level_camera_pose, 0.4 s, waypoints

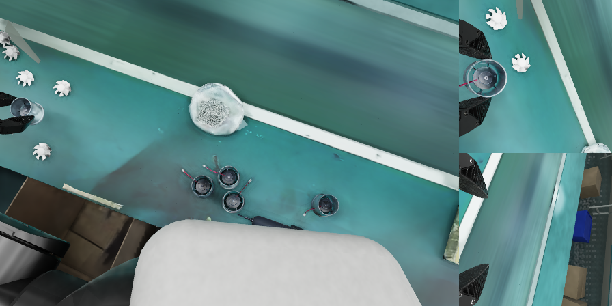R 531 626 36, -2 55 83, 100 -2 3, 92. L -505 788 248, 44 81 38, 66 -1 -75, 52. Camera 880, 0 98 18, 100 0 0
R633656259498555583600498503092 L374697312544581538566499425052

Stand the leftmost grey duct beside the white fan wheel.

L370710313540581543575499434010
